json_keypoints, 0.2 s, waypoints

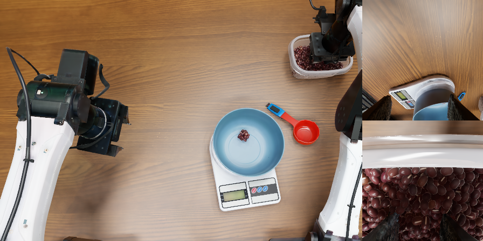R 489 -339 48, 2 3 -100, 1 -100 -3, 32. L 250 167 209, 8 -29 -95, 96 -25 15, 48. Camera 33 42 912, 33 0 -95, -4 -100 -1
{"right": {"points": [485.8, -341.7, 167.6, 488.5, -312.8, 48.3, 489.0, -364.4, 47.0]}, "left": {"points": [240.3, 202.2, 323.2, 282.1, 158.5, 214.1, 217.2, 175.3, 203.6]}}

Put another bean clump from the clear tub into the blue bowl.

{"right": {"points": [482.6, -338.3, 157.3, 480.9, -311.2, 37.5, 481.8, -363.1, 37.0]}, "left": {"points": [240.2, 202.0, 323.2, 282.3, 158.5, 214.2, 217.2, 175.3, 203.6]}}
